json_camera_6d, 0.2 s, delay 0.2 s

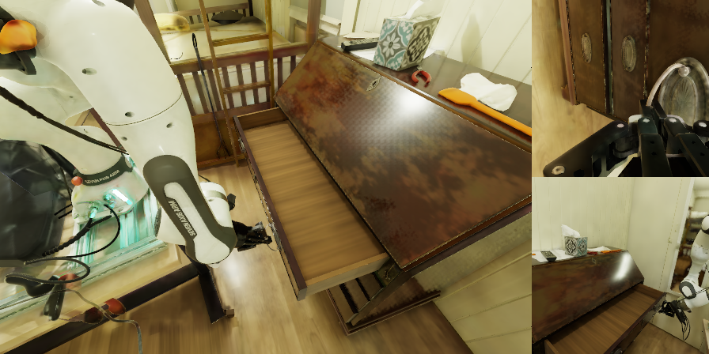R 5 205 689, 72 30 62, 63 -66 -41, 6. Camera 667, -8 -69 -72
{"arm": {"position": [0.005, 0.205, 0.689], "rotation": [-0.287, -0.685, 0.670, 0.628, -0.663, -0.408], "gripper": 0.006}}

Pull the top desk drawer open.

{"arm": {"position": [-0.023, 0.211, 0.683], "rotation": [-0.290, -0.673, 0.680, 0.624, -0.672, -0.398], "gripper": 0.000}}
